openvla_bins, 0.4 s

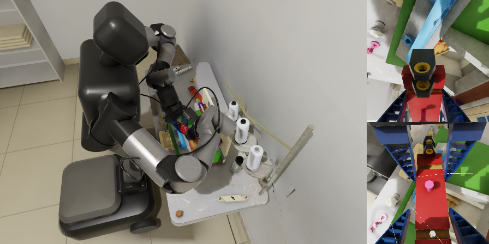R 38 59 1059, -34 23 91, 73 -55 41, 52. L -1 31 1098, 35 81 47, 73 -55 41, 42. Camera 1085, 0 -59 -80

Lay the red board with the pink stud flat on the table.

129 127 124 128 128 128 134 128 128 128 128 128 128 0
